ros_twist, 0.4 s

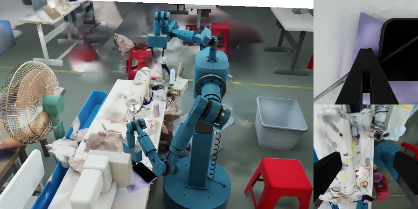R 381 -394 428, -2 -1 -100, -100 2 2, 72. L 432 352 15, -3 -3 -100, -77 64 0, 0. Camera 119 1552 1308, 11 -82 -56, -99 -14 0

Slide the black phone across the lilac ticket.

right_twist: {linear: {x: 0.000, y: 0.000, z: 0.000}, angular: {x: 0.00, y: 0.00, z: 0.00}}
right_gripper: {position: 0.072}
left_twist: {linear: {x: 0.002, y: -0.029, z: 0.069}, angular: {x: -0.07, y: 0.04, z: 0.11}}
left_gripper: {position: 0.013}
